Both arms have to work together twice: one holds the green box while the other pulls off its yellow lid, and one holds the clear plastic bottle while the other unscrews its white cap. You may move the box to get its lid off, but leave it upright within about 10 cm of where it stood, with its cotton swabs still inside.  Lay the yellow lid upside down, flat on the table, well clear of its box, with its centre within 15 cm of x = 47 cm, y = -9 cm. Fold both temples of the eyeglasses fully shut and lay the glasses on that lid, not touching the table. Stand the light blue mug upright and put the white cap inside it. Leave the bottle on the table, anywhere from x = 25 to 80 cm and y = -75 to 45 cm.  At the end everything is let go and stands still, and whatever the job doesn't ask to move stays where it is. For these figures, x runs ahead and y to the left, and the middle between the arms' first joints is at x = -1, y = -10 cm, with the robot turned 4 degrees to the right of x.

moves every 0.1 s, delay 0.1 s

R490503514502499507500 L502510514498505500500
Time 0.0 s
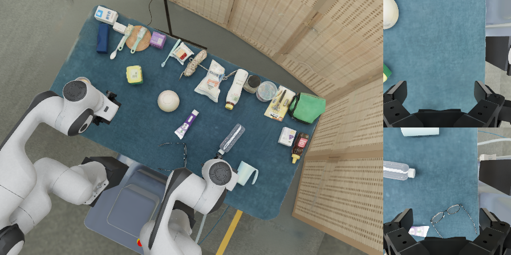C583 R520778237497600498451497413085e467688138 L413775300499600499451498413085e357688202

R479506529505498514500 L504520527496510499500
R470509546507497521500 L507532544494514498500
R467510552508497525500 L509534550493517498500
R464509554509497526500 L510533551493517497500
R465509554510497525500 L510533551492517496500
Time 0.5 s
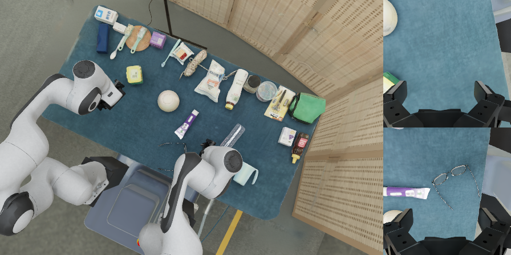C583 R504783259460591509458490410085e478684153 L415790320500599489430492430085e368684226

R464508554510498525500 L509534550493517496500
R465509554510498525500 L509534551493517496500
R466509554511498525500 L510534551493517495500
R465508554512498525500 L509533551492517495500
R465508554512498525500 L508533551493516494500
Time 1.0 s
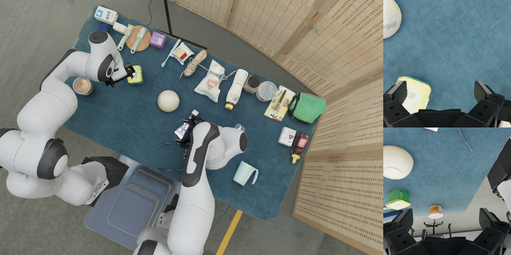C583 R483787286423560521467491406085e489685182 L419809346502597475410491458085e386691260

R466509554511499525500 L510533551493516494500
R466509555511499524500 L510532548493516493500
R466509554512499524500 L509531548493515493500
R466507554512500525500 L507522537495511495500
R467509554512501525500 L505515525496508497500
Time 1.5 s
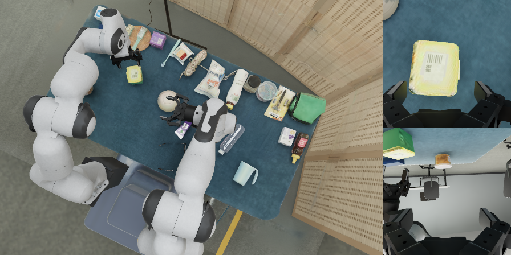C583 R464792313405514528471496404085e493699213 L422827370504593464401498484085e395710285

R474508543509501519500 L504504510498504498500
R481505532507500513500 L501500503
R494498515504500506500
R501498505
R502500499
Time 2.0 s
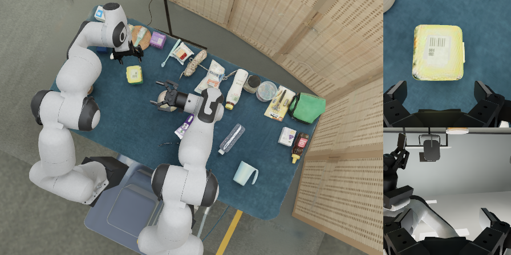C583 R455794327405491529471500404085e496713229 L423827372505593462401500488085e395717290

hold
hold
hold
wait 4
L501503498
L502506495
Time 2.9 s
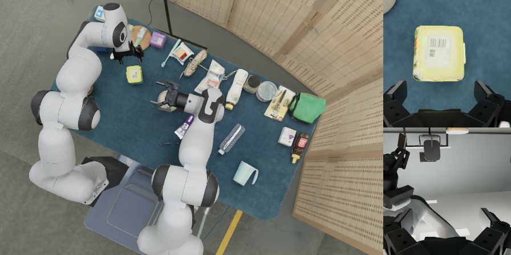C583 R455794327405491529471500404085e496713228 L423828372505592462401500487085e395717290

L503507495
L502507496
L502507497
L501508497
L501508497
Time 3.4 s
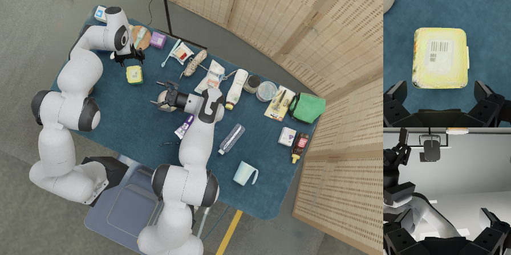C583 R455794327405491529471500404085e496713228 L424832369505592462401500488085e395717290

L501509497
L501510497
L501507499
L501506499
L500507498
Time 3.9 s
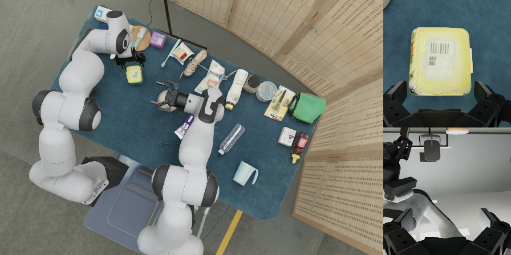C583 R455794327405491529471500404085e496713228 L424835368505592462401500487085e396717290

L500507499
L500504500
hold
hold
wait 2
L501500501500499500460
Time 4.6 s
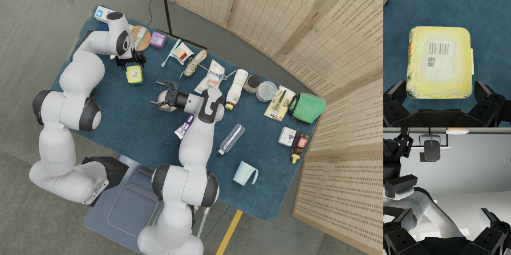C583 R455794327405491529471500404085e496713228 L424837367505593462401500487085e396717290

L500501501500499500460
L500501500500500500460
L500502500500500501460
L500502500500500501460
L500502500500500500460
